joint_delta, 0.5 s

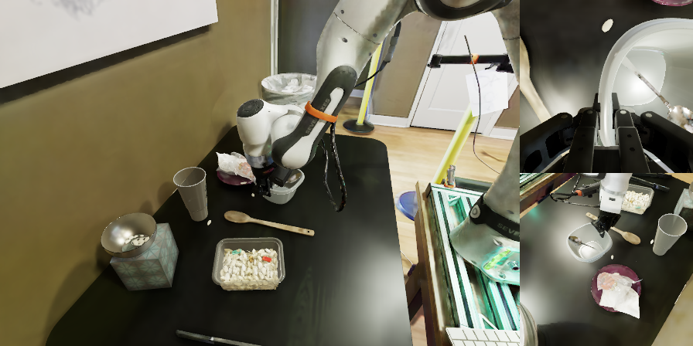R joints -4 36 2 -114 -29 145 32, 585 -48 69, -4 -24 -97, -18 -95 24, 14. Camera 350 561 641, 32 -73 -60, -93 -38 -4

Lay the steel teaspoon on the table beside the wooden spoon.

R480459530503525444426525
